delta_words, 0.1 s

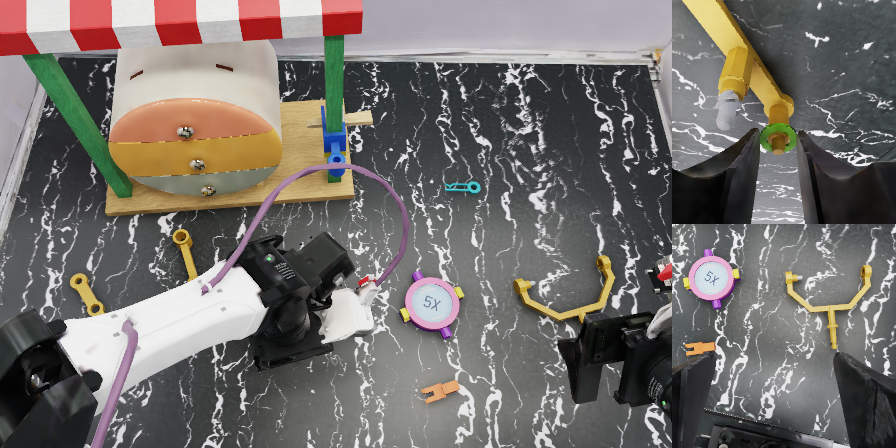R 293 618 173, -15 57 81, 98 0 18, 89. L -87 805 206, 6 100 1, 26 0 -96, 27. Camera 853, 0 90 44, 100 0 0

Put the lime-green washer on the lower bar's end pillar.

R right 0 tipaway 0 open 1 L right 3 away 2 tipaway 1 tipright 4 close 27
